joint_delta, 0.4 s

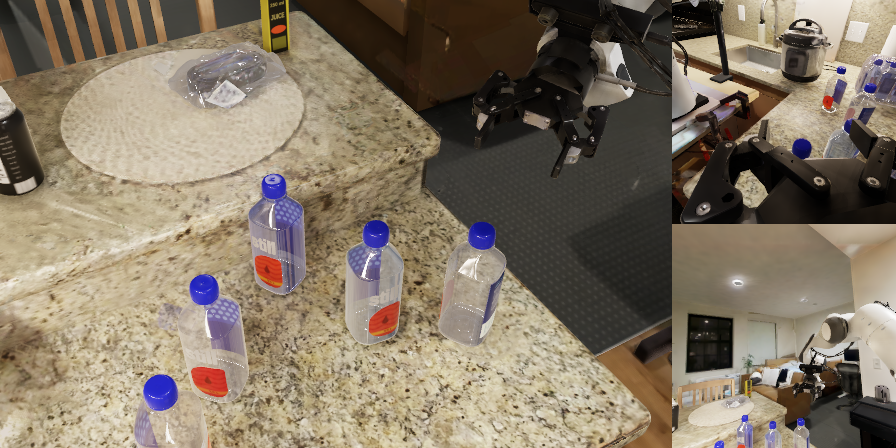R joints -21 40 -12 -86 41 58 23, 471 -83 256, -45 85 -29, 87 48 7, 87. Camera 23 421 741, 64 -38 -67, -51 -86 0

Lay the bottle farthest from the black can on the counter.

R443663516649564411565501
